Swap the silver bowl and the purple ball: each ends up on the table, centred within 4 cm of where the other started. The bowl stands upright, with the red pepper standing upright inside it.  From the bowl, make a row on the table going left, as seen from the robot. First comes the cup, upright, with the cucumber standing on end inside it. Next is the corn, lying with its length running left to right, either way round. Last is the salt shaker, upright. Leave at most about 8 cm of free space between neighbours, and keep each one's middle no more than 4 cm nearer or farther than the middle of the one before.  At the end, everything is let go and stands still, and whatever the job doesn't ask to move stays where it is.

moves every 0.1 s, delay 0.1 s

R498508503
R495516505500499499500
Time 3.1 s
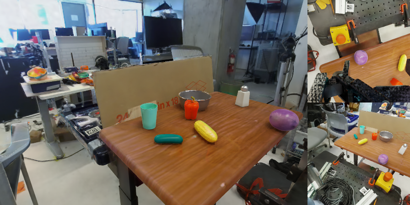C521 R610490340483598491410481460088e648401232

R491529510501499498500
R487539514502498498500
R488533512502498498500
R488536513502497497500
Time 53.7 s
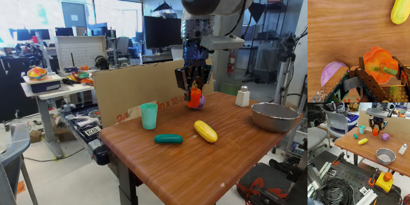C521 R532548381500600499420500440047e591418300

R536491487
R540487483
R544484480
R547483478
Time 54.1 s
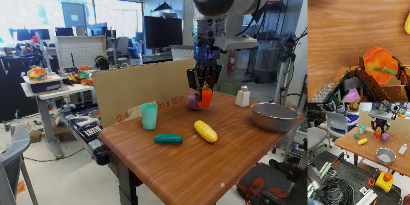C521 R542547381501600500420501440047e595415299

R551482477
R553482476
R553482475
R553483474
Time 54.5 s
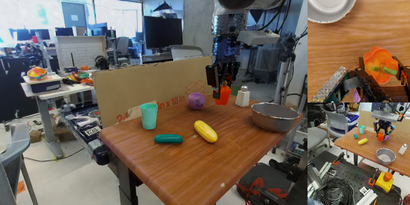C521 R556545378501600499420500440047e601409295

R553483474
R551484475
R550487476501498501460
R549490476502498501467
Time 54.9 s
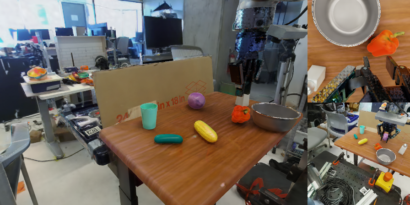C521 R569542375501600499420500441029e607405291

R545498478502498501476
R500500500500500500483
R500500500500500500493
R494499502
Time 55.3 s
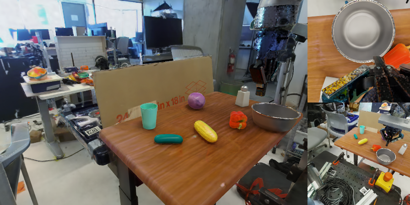C521 R578542373500600499419499441001e612402288

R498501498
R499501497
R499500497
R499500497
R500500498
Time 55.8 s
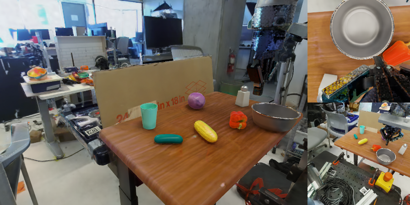C521 R576542373500600499420499440001e611403288

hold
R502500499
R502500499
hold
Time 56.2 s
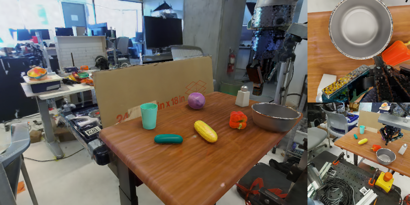C521 R576542373499600499419499441001e612403289

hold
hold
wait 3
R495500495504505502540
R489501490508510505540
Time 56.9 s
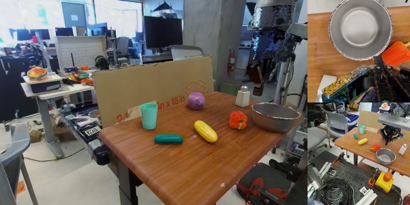C521 R576542373500600499419499442003e611403288

R485502487513515507540
R483501482515518508540
R484498479517519508540
R485495478518520508540
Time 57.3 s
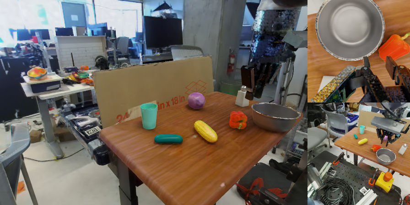C521 R572544371496599510411501454037e611402287

R488494480517519507540
R493493483513514507537
R494493487511513506527
R495493490509511506517
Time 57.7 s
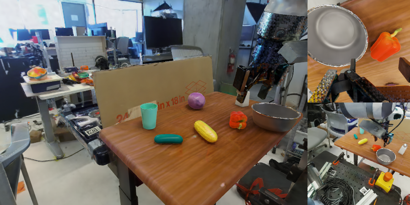C521 R568545367495596526405503470076e611401284

R493494491510511505508
R492495490509510505500
R490497490510511505500
R490499491509510504500
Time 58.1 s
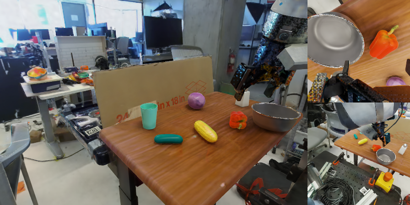C521 R568543364496593537402502483088e608401280

R489502492510511503500
R489500497509510502500
R485500499513512502500
R483500499516515501500e415531444
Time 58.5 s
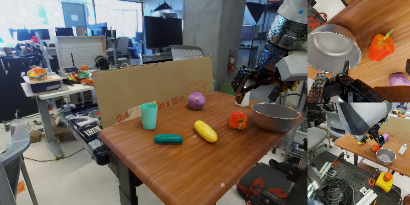C521 R566545360499589545400501495088e599402274

R481501497519517500500e411538431
R479502497520518498500
R478502499520516497500
R484500503517513497500e457530450
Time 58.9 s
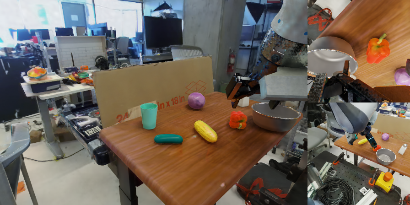C521 R562547357509581557401501514088e584408261

R490501504513510498500e469525464
R494502504509507498500
R495504504507505499500
R494504503506505499500
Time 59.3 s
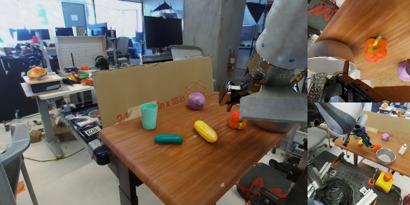C521 R561549357516575564403502523088e575415252

R493505502505505500500
R492504501505504500500
R492502501503502500500
R493499502
